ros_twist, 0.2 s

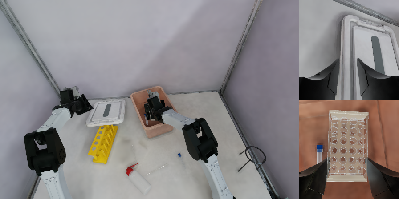R 554 -67 42, 75 6 -66, 14 -99 6, 72. L 583 346 108, 76 -9 -64, 18 -92 34, 35. Camera -76 -19 853, 68 -2 -73, -6 -100 -3

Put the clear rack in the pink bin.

right_twist: {linear: {x: 0.002, y: -0.002, z: -0.001}, angular: {x: 0.00, y: 0.00, z: 0.00}}
right_gripper: {position: 0.032}
left_twist: {linear: {x: 0.000, y: 0.000, z: 0.000}, angular: {x: 0.00, y: 0.00, z: 0.00}}
left_gripper: {position: 0.035}
